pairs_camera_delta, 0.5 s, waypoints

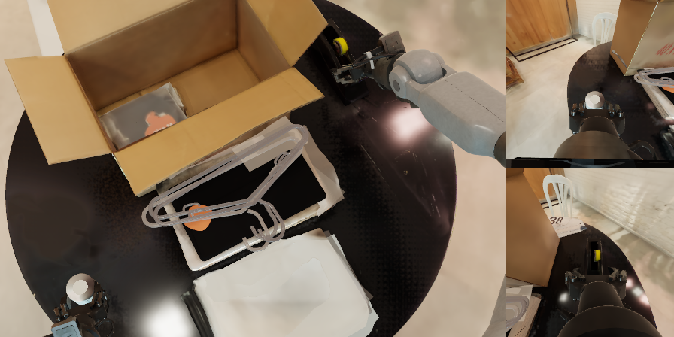R 225 -248 1413, -30 -23 92, 88 -44 18, 89. L -351 249 1234, -24 -34 91, 94 -32 13, 58. Camera 1294, 0 -38 -93

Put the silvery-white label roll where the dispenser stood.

R: position x=+40 y=+38 z=-60 rotation rx=+0.1 ry=-0.2 rz=+0.2 grip=+1 | L: position x=-40 y=-71 z=+9 rotation rx=+0.5 ry=-0.2 rz=+0.1 grip=-41
